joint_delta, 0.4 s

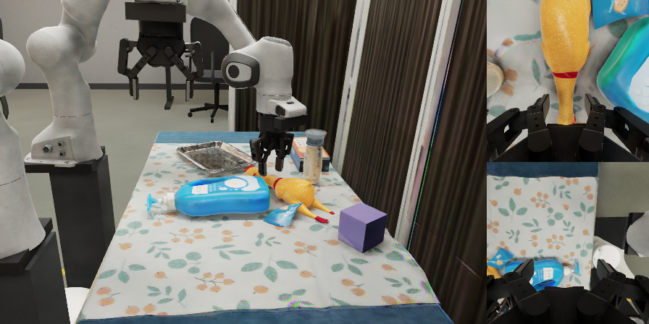R joints 0 -41 0 -154 -1 111 45, 321 -253 310, -4 -1 -100, -100 0 4, 85. L joints -11 32 -11 -112 10 143 -18, 570 14 64, 0 0 -100, -83 -55 0, 49. Camera 401 -998 463, 9 93 -35, 100 -9 2

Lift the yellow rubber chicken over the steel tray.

L495524507506506519496501
